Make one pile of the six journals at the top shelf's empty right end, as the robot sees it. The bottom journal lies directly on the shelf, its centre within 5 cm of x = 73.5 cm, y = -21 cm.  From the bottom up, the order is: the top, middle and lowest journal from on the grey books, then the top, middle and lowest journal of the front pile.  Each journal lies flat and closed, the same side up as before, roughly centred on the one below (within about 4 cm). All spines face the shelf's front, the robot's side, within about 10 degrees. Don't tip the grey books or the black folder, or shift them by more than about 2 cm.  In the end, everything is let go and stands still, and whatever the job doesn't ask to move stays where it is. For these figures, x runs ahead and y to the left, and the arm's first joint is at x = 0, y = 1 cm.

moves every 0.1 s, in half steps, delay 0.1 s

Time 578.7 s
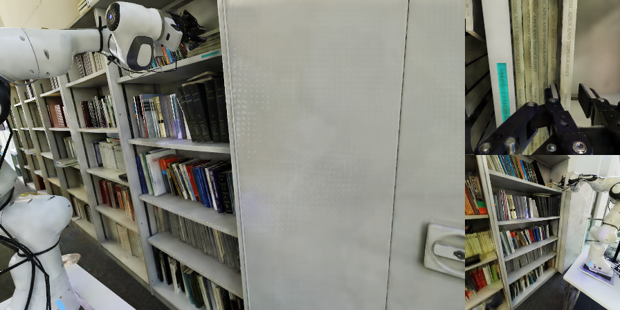C513 R481433490562498578498400499029e362483377

R504506503
R502504502
hold
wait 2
R488502486
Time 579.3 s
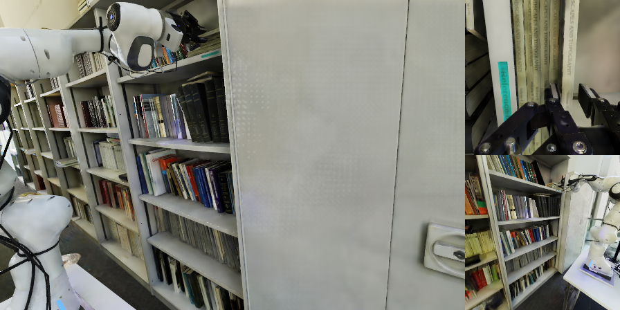C513 R481434490562499578499400499029e362483377

R474502470
R455500447
R440500426
R438504428
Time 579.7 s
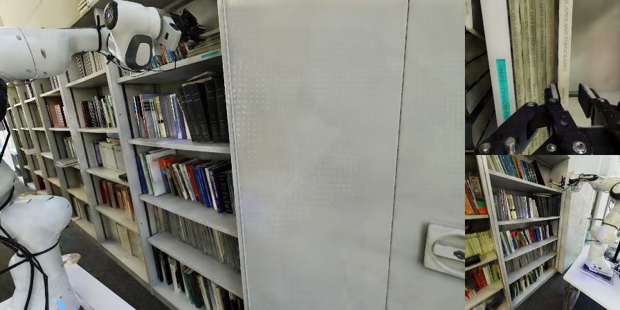C513 R479432486563498578500400498029e360483374

R437502432496498499519
R442502441494498499519
R447500450494500499516
R454500457494502499507
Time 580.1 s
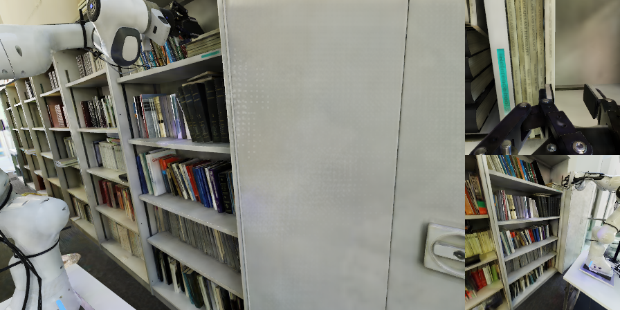C513 R474430478562499578500400498048e354484368

R459502464494502499512
R466506471494502499512
R470506473496502497512
R471506476496502497505
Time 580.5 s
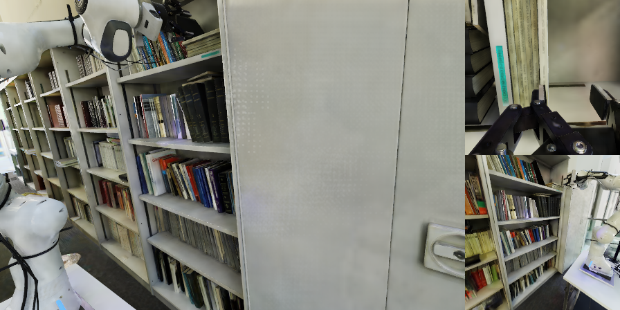C513 R471428474563499578501400498060e351485366

R471506477
R469506477
R471506479
R474508484
